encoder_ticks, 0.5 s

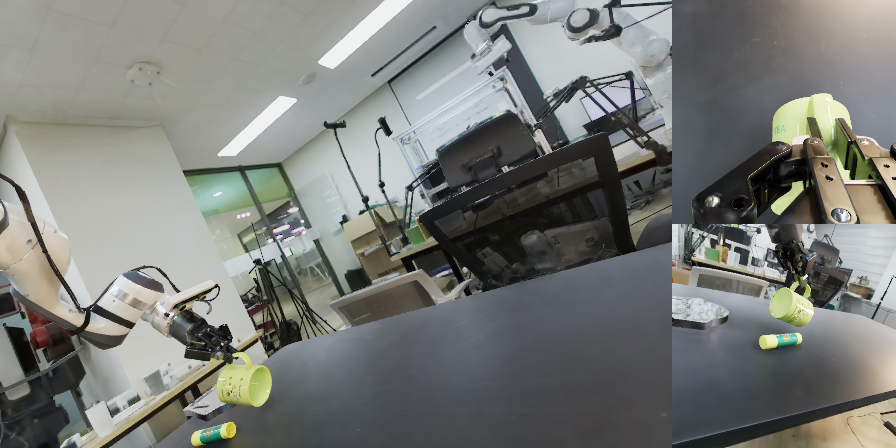R joints 43 46 -7 -79 -33 102 -50, 603 277 129, 14 -67 -73, -98 -19 -1, 17. Camera 179 -490 261, 80 60 5, 55 -71 -44
2538,2573,1967,1153,1673,3209,1478,17

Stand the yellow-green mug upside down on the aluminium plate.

2355,2520,2098,1161,1978,3387,1421,0
